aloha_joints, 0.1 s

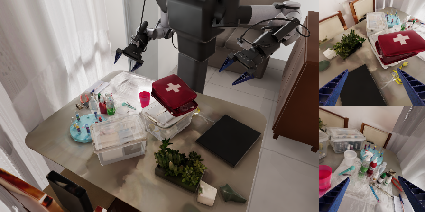R joints 12 -22 12 -138 -20 39 -113, 408 -138 199, 87 39 -29, 48 -81 34, 103. L joints 65 51 70 -129 127 53 136, 246 414 325, 75 -33 -58, -39 -92 1, 103. Camera 990 809 818, -52 -57 -64, -74 67 1
[1.134, 0.895, 1.216, -2.251, 2.209, 0.927, 2.378, 1.00, 0.203, -0.392, 0.202, -2.402, -0.355, 0.684, -1.972, 1.00]

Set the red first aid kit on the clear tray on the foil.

[1.134, 0.895, 1.216, -2.251, 2.209, 0.927, 2.378, 1.00, 0.206, -0.576, 0.355, -2.285, -0.348, 0.338, -2.091, 1.00]
